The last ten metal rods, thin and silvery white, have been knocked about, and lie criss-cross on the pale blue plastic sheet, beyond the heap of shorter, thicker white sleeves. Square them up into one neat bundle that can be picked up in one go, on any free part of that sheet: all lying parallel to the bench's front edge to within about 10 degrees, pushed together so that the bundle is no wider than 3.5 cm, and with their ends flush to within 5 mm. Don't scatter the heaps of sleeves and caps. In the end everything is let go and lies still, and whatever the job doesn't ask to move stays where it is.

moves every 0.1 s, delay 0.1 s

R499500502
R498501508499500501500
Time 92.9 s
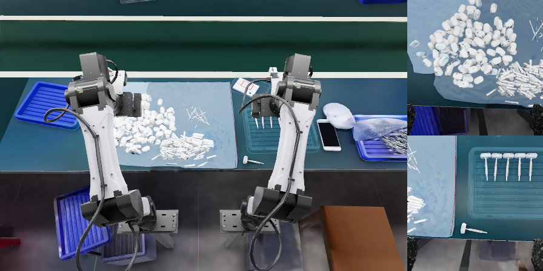C560 R554661371498589545600501502094 L441657370497587548600501503094

R495503516497500502500
R491505527495500503500
R486506537494500503500
R482510541493501503500
R476516544491502504500
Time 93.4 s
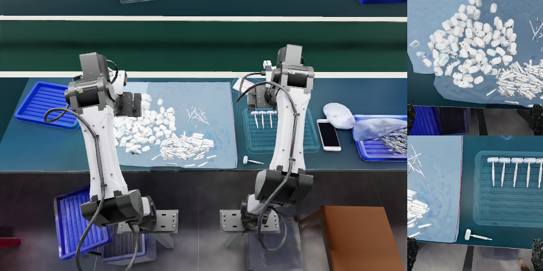C560 R550664381495592540600504505094 L441657370497587548600501503094

R472523546489503503500
R466530547487504502500
R461538544485505501500
R456546540484505500500
R454552534484506499500
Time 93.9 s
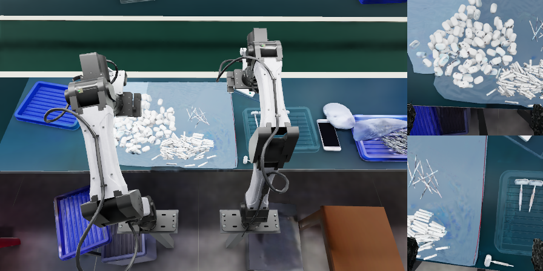C560 R535676404490596528599509506094 L441657370497587548600501503094

R452557526484506497500
R451560519484505496500
R452562512485505495500
R455561505486505494500
R461559498486505493500
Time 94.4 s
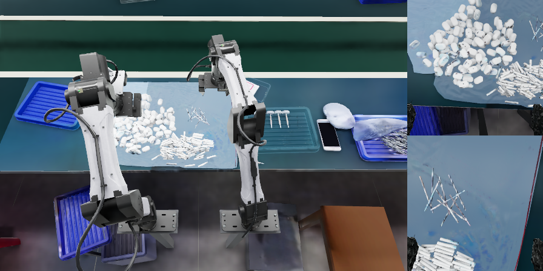C560 R511701417491599512600508505094 L441657370497587548600501503094

R467552494488505493500
R475545490489505493500
R484535486490505493500
R493523488492504493500
R501512489494504494500
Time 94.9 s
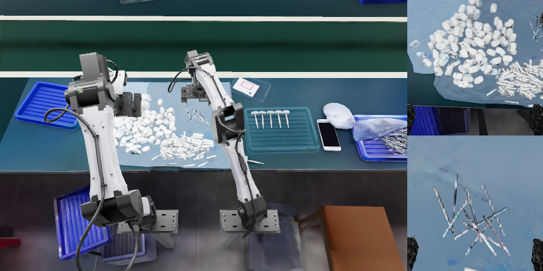C560 R496720418495600503600505503094 L441657370497587548600501503094

R507507489495503494500
R509505487494503495500
R508504488494502495500
R507499491496502496500
R507499491496502496500
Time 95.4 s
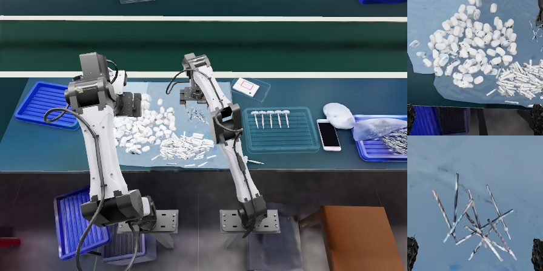C560 R495722418496600502600504502094 L441657370497587548600501503094

R507505489495501496500
R505506491496501497500
R503505493497500498500
R501499498
R499494501
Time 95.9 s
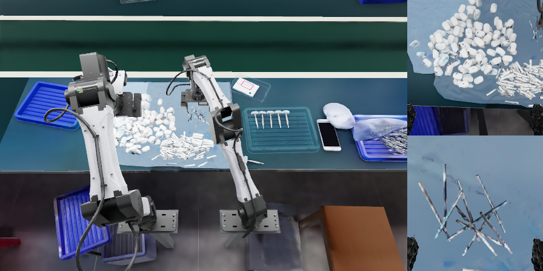C560 R497724415500600497600500500094 L441657370497587548600501503094

R499494501
R499494501
R499495501
R499495501
R499495501
R499495501
R499495501
R499495501
R499496501
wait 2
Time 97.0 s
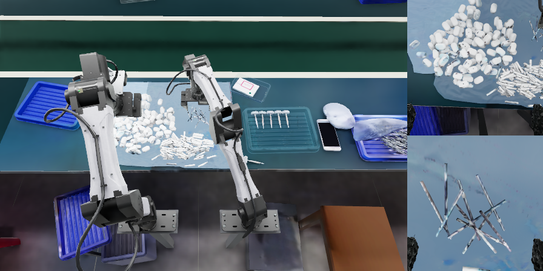C560 R497722415500600498600500500094 L441657370497587548600501503094

hold
R498510496
R496519494500498500500
R494522495
R491520508505498502500
R493519512506499502500
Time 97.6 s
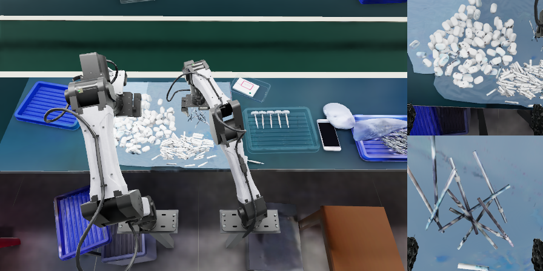C560 R497727410502600493600498501094 L441657370497587548600501503094

R495517513506500502500
R497513510504500502500
R497510510504500502500
R497508510504500502500
R498511508503500501500
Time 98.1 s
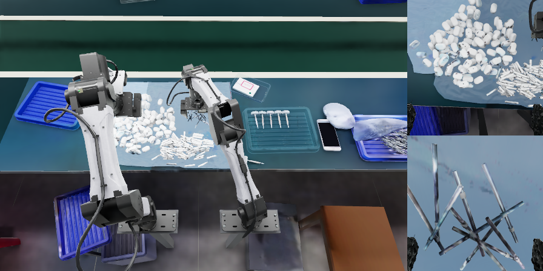C560 R496732411501600496600499502094 L441657370497587548600501503094

R498512506
R499513506
R499511505
R498507506
R498507506
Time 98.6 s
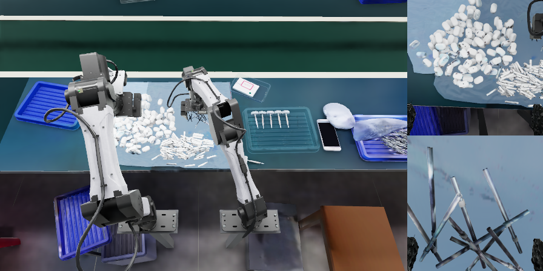C560 R496734411501600496600499502094 L441657370497587548600501503094

R499507506
R499507505
R499506504
R499506504
R500506503
R499506503
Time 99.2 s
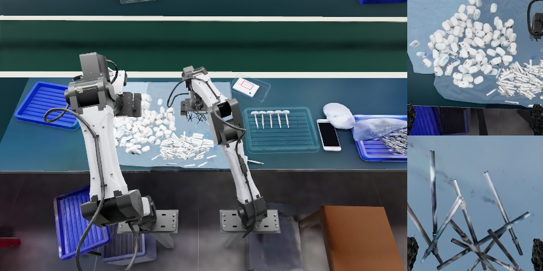C560 R496734412501600497600499502094 L441657370497587548600501503094

R500506503
R500506502
R501506500
R501506500
R501505500
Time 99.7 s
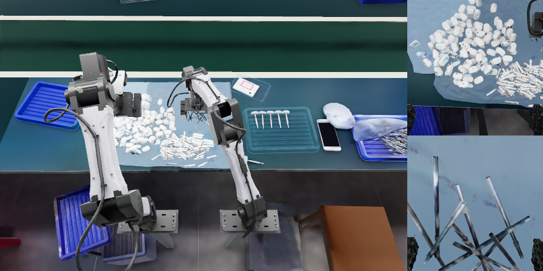C560 R496734412500600498600500502094 L441657370497587548600501503094

R501505500
R501505500
R501505500
R501505500
R500505500
R500505500
R500505500
R501503500499500500495
R500501500499500500495
R500501499499500500492
R500501498499500500492
R500501498499500500492
R500501497498500500492
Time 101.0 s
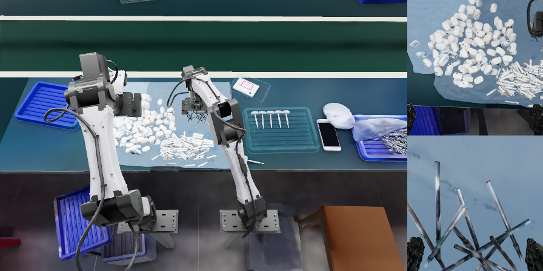C560 R496734413500600500600500502083 L441657370497587548600501503094

R500501496498500500492
R500501495498500500492
R500501495497500500492
R501501494497500500492
R501501494497500500492
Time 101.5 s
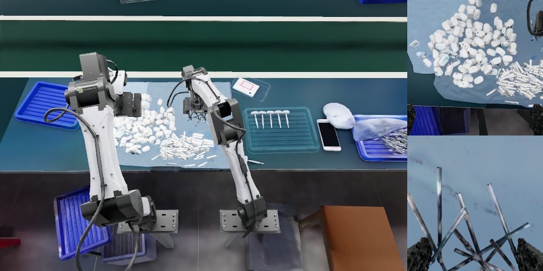C560 R496734414500600501600500502069 L441657370497587548600501503094

R500501494497500500492
R500501495497500500492
R500501495497500500492
R500501495497500500492
R500501495497500500492
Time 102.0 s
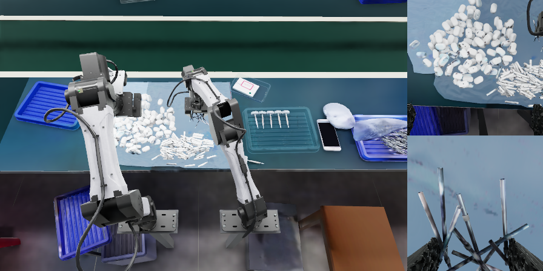C560 R496734414500600501600500502055 L441657370497587548600501503094

R500501495497500500492
R501501495497500500492
R501501495498500500492
R501501495498500500492
R501501495498500500492
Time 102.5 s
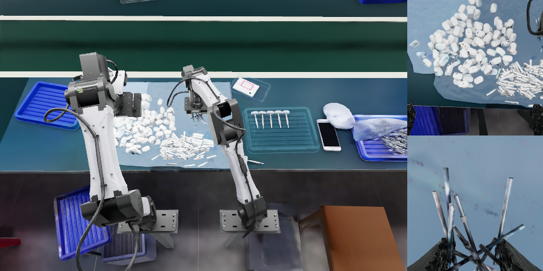C560 R496734414500600501600500502041 L441657370497587548600501503094

R501501495498500500492
R501501495498500500492
R501501495498500500492
R501501495498500500492
R501501496498500500492
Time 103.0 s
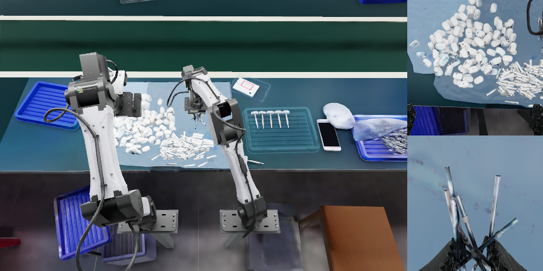C560 R496734414500600500600500502027 L441657370497587548600501503094

R501501496498500500492
R501501496499500499492
R500501497499500499492
R501501497499500499492
R502501498499500499494
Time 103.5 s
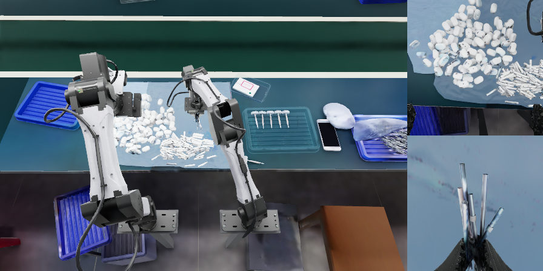C560 R496734413500600500600500502013 L441657370497587548600501503094

R502501498
R502501498
R502501498
R502501498
R502501498
R502501498
R502501498
R501500498
R502501497499492500500
R502500497499484500500
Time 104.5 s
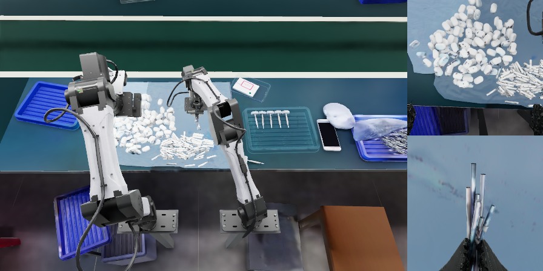C560 R496734413500600500600500502010 L441657370497587548600501503094

R503501496499477500500
R503500495499473499500
R503500495499471499500
R503500495499470499500
R504500494499470499500
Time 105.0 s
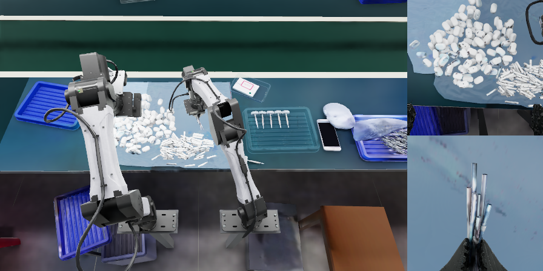C560 R496734413500600500596500528010 L441657370497587548600501503094

R504500494499470500500
R504500494499470499500
R504500494499470499500
R505500494499470499500
R505500494499469499500
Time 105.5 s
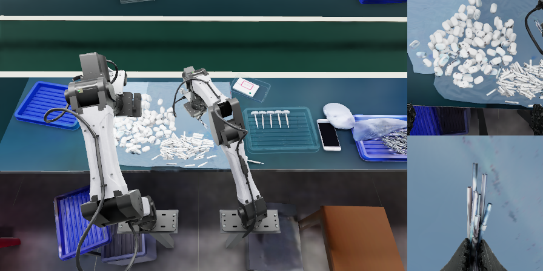C560 R496734412500600500581500558009 L441657370497587548600501503094

R505500495499469499500
R505500495499469499500
R506500495499470499500
R506500494499470499500
R506500494499470499500
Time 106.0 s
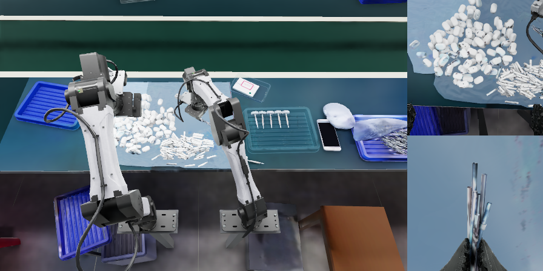C560 R497734411500600500556500583009 L441657370497587548600501503094

R507500494499470499500
R507500494499470499500
R507499494498470499500
R508499495498470499500
R508499494498470499500
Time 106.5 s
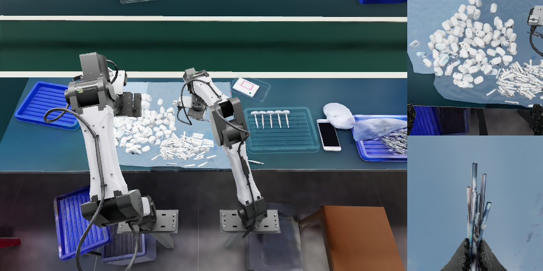C560 R497734410499600501524499597009 L441657370497587548600501503094

R508499495498479499500
R508499495498487499500
R508499496498493499500
R508499496498496499500
R508499496
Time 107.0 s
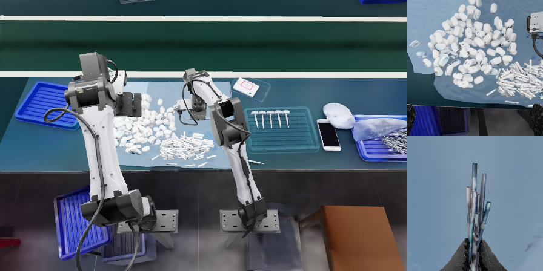C560 R497734410499600501503499600009 L441657370497587548600501503094

R508499496
R508499496
R508499496
R508499496
R508499496
R508499496
R508499496
R508499496
R504499498499500499506
R500499500498500499506
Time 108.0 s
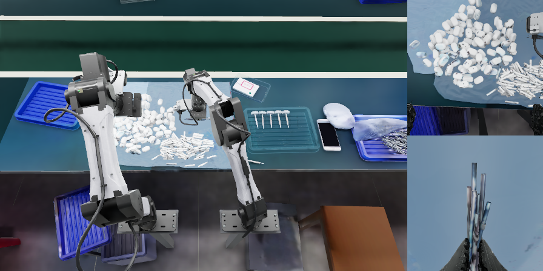C560 R497734410499600501501499600010 L441657370497587548600501503094

R500495501500500499505
R500490503
R499475506505500501500
R498460510509500503500
R497461511510500503500
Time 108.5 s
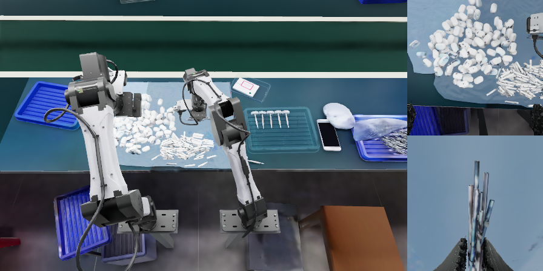C560 R498734409500600499501501600015 L441657370497587548600501503094

R497462512510500503500
R496462513510500503500
R496462513511500503500
R496462514511500503500
R496462515511500503500
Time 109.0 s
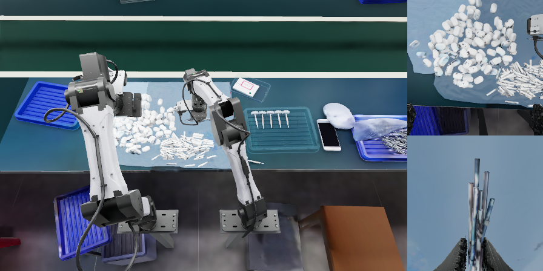C560 R498734408501600497501503600015 L441657370497587548600501503094

R498464511509501503500
R500469506506502502500
R502477502502502501500
R504486499500503500500
R505489498499503499500
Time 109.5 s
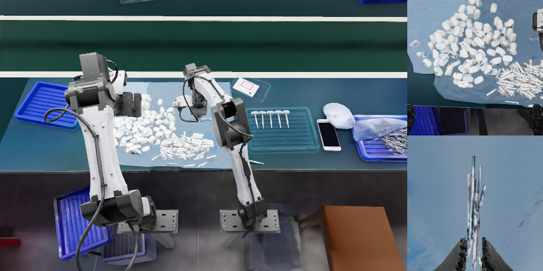C560 R498726408499600501501499600015 L441657370497587548600501503094

R506491497498504499500
R506490498499504499500
R504491502500526500500
R503492504502547500500
R501492506503564500500
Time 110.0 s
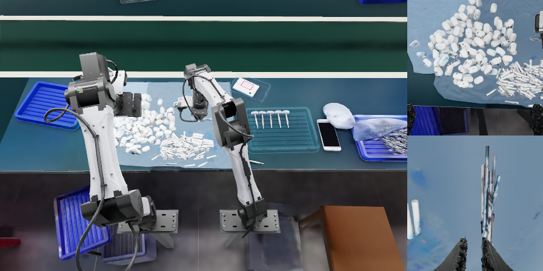C560 R499725405501600496512504599015 L441657370497587548600501503094

R501493507503573500500
R501493507503578500500
R501493507503580500500
R501493508504581500500
R500493509504582500500
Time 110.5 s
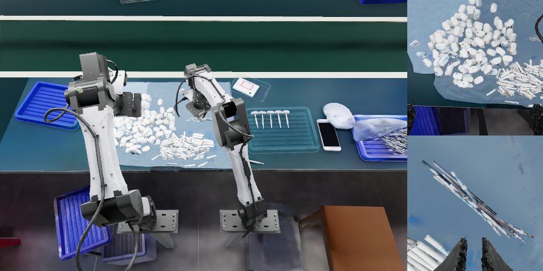C560 R499725405501600495582501557015 L441657370497587548600501503094

R500493509504560500500
R500493509504539501500
R500493509504521501500
R500493509504512501500
R500493509503507501500
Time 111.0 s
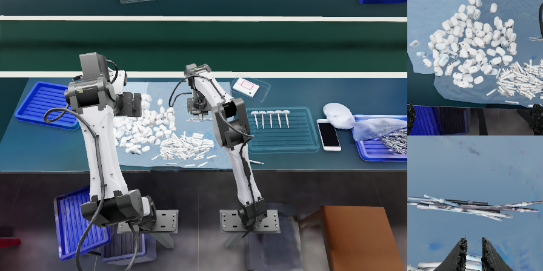C560 R499725405501600495600499504015 L441657370497587548600501503094

R500493509503505501500
R500494507503503501500
R501500503
hold
hold
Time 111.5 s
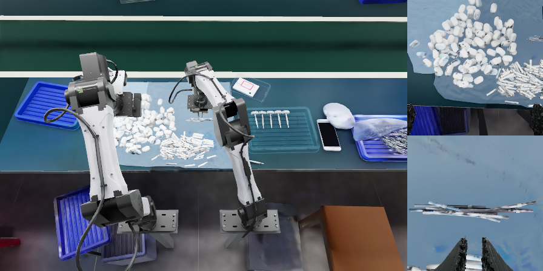C560 R499723407500600498600500498015 L441657370497587548600501503094

hold
R494504501500500497540
R489507502500501493540
R485510503500502490540
R482518500497502487540
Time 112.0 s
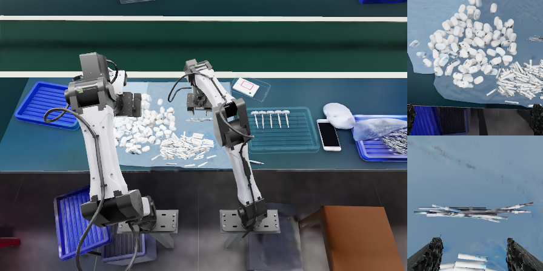C560 R498721409501600501600499496059 L441657370497587548600501503094

R483527494494502485529
R488528492493503485510
R497523489493503487500
R504516489494502489500
R508513488494501491500
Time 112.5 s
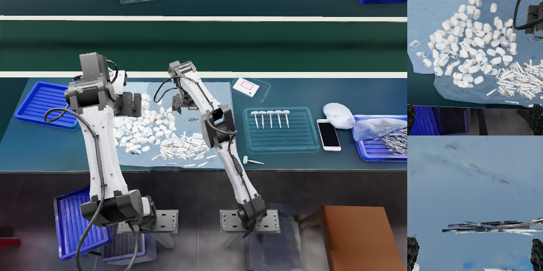C560 R490725411511599502599489494093 L441657370497587548600501503094

R507512491495500493500
R504514492495499494500
R503519493496499495500
R502521494496499496500
R501520494497499497500
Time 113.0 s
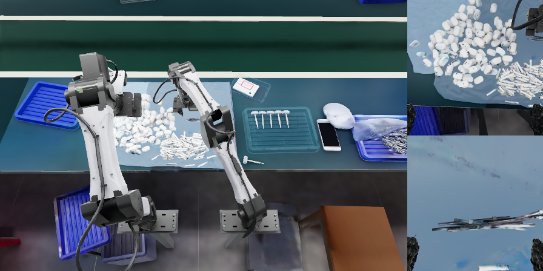C560 R492726409516599498598484493093 L441657370497587548600501503094

R498515501
R497515503
R495512505503499501500
R495510506503499501500
R495507506504499501500
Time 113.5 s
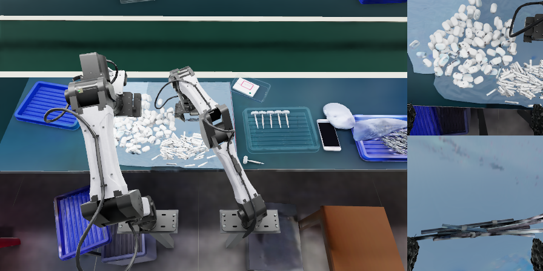C560 R493732407519598494598481494093 L441657370497587548600501503094

R495506506503499501500
R495506506503499501500
R495506506503499501500
R495506506503499501500
R495506506503499501500
R496506505
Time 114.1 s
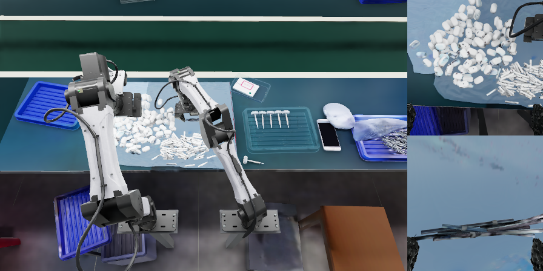C560 R493732407519598494598481494093 L441657370497587548600501503094

R496506505
R496506504
R496506504
R496506504
R496506504
R496506504
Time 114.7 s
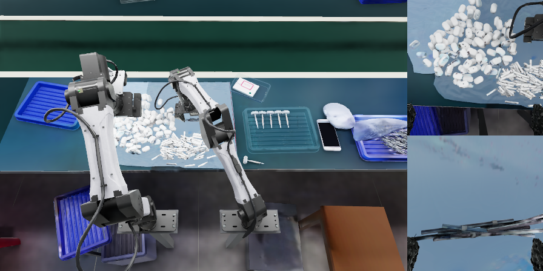C560 R493732407519598495598481494093 L441657370497587548600501503094

R496506505
R496506504
R496506504
R496507504
R496508504
R496508504
R496508505
R496508504
R496508504
R496508504
R496508504
R496508504
R496508504
R496508504
R496508504
R496508504
R496508504
R496508504
R497503503
R498499502
R498496502
R498493502
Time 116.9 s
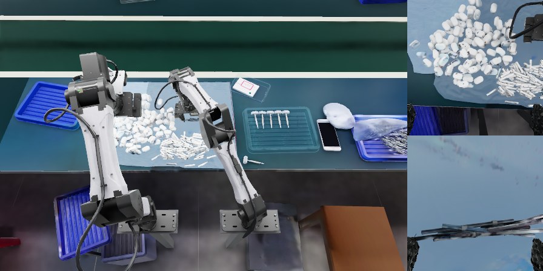C560 R493732407519598495598481494093 L441657370497587548600501503094

R495494504
R492494506
R492495505
R498499498
R503501491495500498500
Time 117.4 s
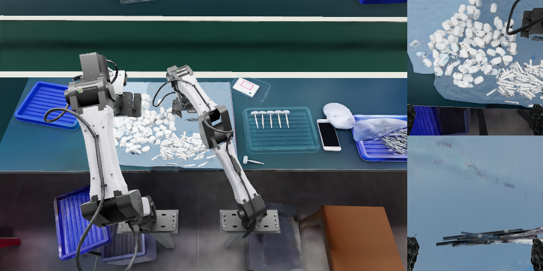C560 R490730411516599502599485494093 L441657370497587548600501503094

R506500490495501498500
R506499490495501498500
R506499490495501498500
R505499491496501498500
R503499494
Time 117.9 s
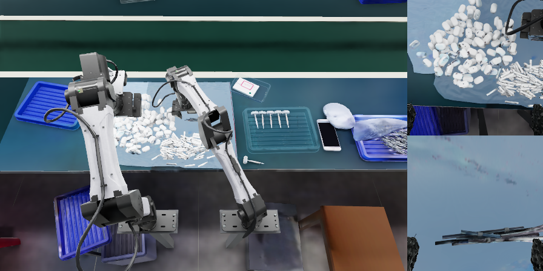C560 R490731410517599499598483494093 L441657370497587548600501503094

R502499497
hold
hold
hold
hold
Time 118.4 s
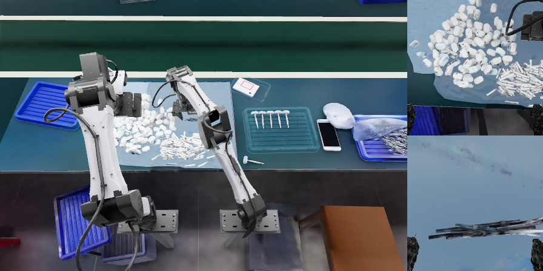C560 R491730409518598497598482494093 L441657370497587548600501503094

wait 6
R499503501
R499506501
R499506501
R499508501
R499509502
R498508503
R498505504
R498505503
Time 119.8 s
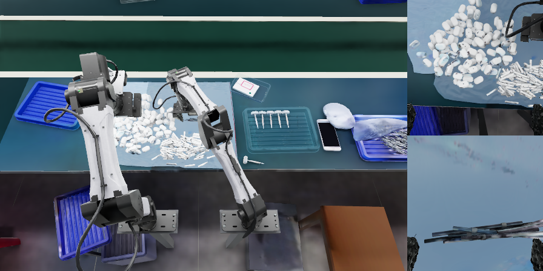C560 R491732408519598496598481494093 L441657370497587548600501503094

R498505504
R498505504
R498505504
R498505503
R498505503
